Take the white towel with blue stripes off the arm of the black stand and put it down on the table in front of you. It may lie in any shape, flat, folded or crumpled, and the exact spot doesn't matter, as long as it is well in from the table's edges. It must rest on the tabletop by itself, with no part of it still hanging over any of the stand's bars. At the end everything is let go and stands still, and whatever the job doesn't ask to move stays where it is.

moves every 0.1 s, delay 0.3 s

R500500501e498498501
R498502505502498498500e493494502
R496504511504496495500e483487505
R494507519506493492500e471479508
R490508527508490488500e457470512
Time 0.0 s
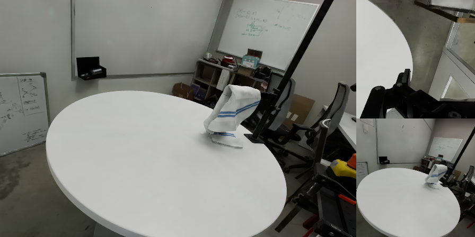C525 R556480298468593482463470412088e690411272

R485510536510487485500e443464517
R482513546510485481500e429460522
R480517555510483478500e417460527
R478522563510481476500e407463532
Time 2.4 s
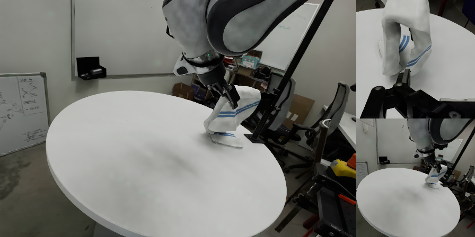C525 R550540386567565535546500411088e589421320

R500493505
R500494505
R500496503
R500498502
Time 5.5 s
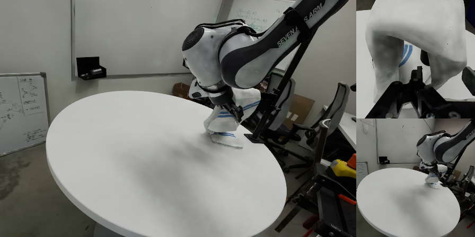C525 R567556399569563536548497412047e589426328

R504502497501501501481
R502500498501501501490
R501499498500500501490
R501499499500500500491
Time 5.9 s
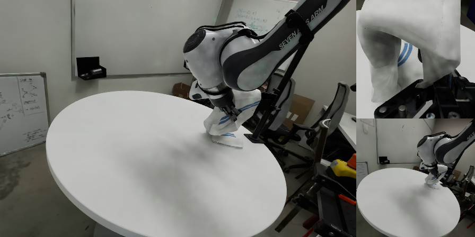C525 R568557399568564536547499412010e590426328

R501498498
R501498499
R500498499
hold
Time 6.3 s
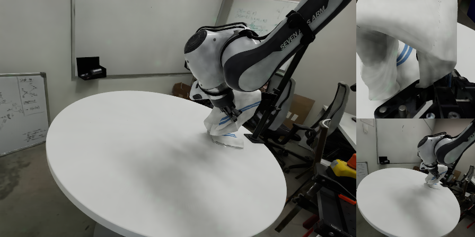C525 R568558399568564536547500412009e590426328

hold
hold
hold
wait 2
R493492495
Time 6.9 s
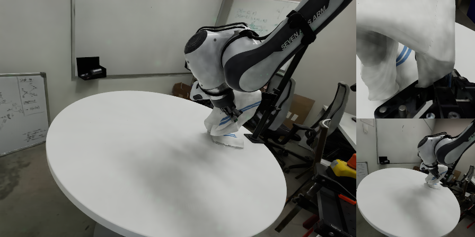C525 R568557399568564536547500412009e590426328

R486485491500499500491
R473472482500497500491
R462461474499496500491
R454456467498494500491
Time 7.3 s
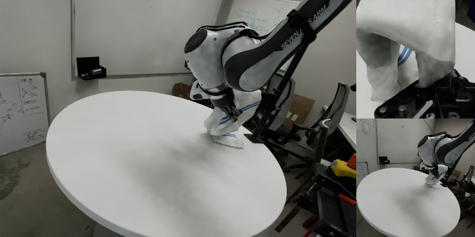C525 R567556398567564537548500412009e590425326

R450454464498491499491
R448457464497487499491
R448461465497484498491
R453468469497484498491
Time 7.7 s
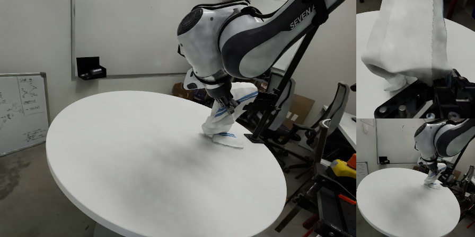C525 R554543389563564544555503416010e591420319

R456472474498484498490
R461475479498485498490
R463475482499485498490
R463475483499486497491
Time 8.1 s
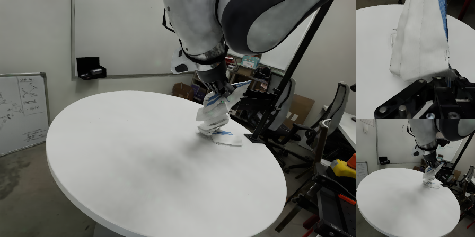C525 R541534379557565551565502424010e592416313

R465475484500487497491
R472481489500490497491
R475483492500491497491
R477485495499492497491
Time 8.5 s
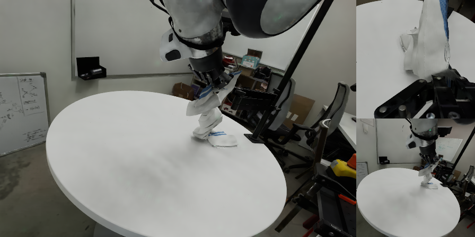C525 R532528373549565558575502434009e593413309

R478486496499492498491
R479487496500493498491
R481488497500494498491
R483489497500495498491
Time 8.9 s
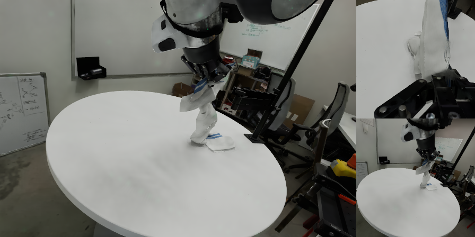C525 R526524369545565561580501440009e593412307

R485490499500495498491
R485490499500496497491
R485490499500496497491
R486491499500496497491
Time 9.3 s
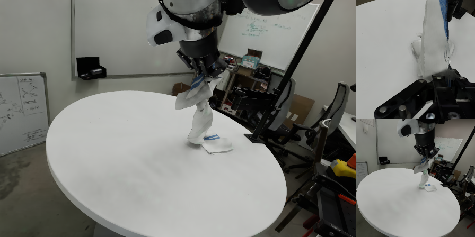C525 R523522367542565563583502444009e594412306

R488492501500497498491
R490494502500498498491
R492494504
R492494504500498498491
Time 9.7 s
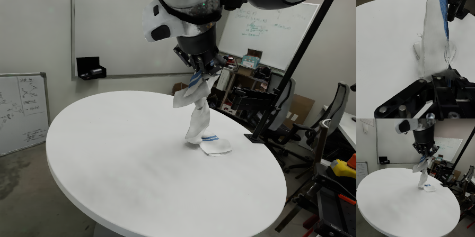C525 R521521365541565564584501445009e594412305

R492495504500498498491
R493496503
R495499503
R497502503
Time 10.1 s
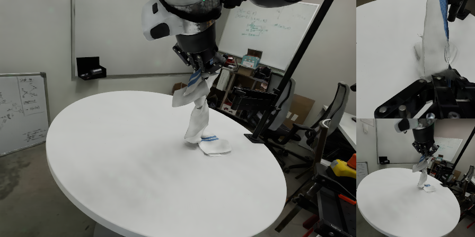C525 R520520366540565565584501446009e594412305

R498504503
R499505502
R499505501
R499503500
